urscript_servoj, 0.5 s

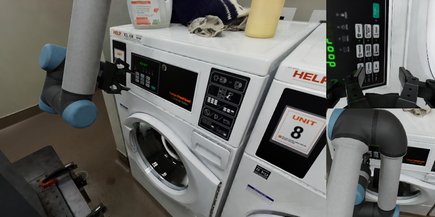R joints -180 -8 124 -263 -92 90, 506 129 -164, 84 -3 -55, -55 0 -84, 56. Camera 140 -415 140, 59 57 -57, 68 -73 -3
servoj([-3.1338, -0.1338, 2.1649, -4.5949, -1.6094, 1.5731])
rq_move(87)

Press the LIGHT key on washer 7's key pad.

servoj([-3.1410, -0.1259, 2.1538, -4.6013, -1.5920, 1.5791])
rq_move(89)
